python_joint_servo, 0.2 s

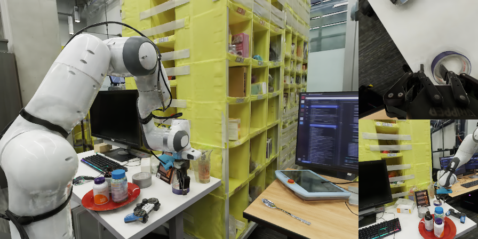R joints -12 32 9 -121 -11 153 47, 573 -22 23, -1 1 -100, 67 74 0, 43. Camera -197 -475 489, 85 50 -14, 50 -86 -4
arm.servo_j([-0.205, 0.551, 0.148, -2.110, -0.183, 2.663, 0.821])
arm.gripper.move(0.043)

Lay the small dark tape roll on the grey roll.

arm.servo_j([-0.199, 0.567, 0.142, -2.098, -0.187, 2.672, 0.833])
arm.gripper.move(0.044)
